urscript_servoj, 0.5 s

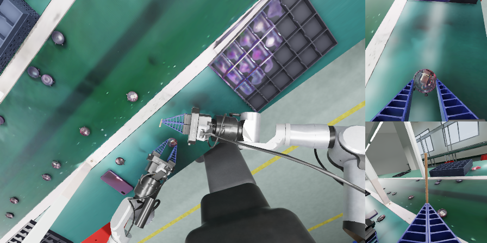R joints -36 -38 79 -97 112 27 74, 328 109 163, 49 87 4, 85 -47 -26, 2. L joints 13 76 -47 -126 6 5 69, 179 158 51, 39 -65 -65, -85 -52 1, 41. Camera 536 -40 706, -39 16 -91, -38 -93 0
servoj([-0.6259, -0.6676, 1.3768, -1.6959, 1.9528, 0.4775, 1.2881]) # right
rq_move(249) # right
servoj([0.2222, 1.3266, -0.8252, -2.2042, 0.1084, 0.0861, 1.2086]) # left
rq_move(153) # left

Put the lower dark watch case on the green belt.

servoj([-0.6459, -0.6377, 1.3933, -1.6438, 1.9677, 0.4951, 1.3170]) # right
rq_move(255) # right
servoj([0.1182, 1.2546, -0.7391, -2.2376, 0.2010, 0.2764, 1.1138]) # left
rq_move(200) # left
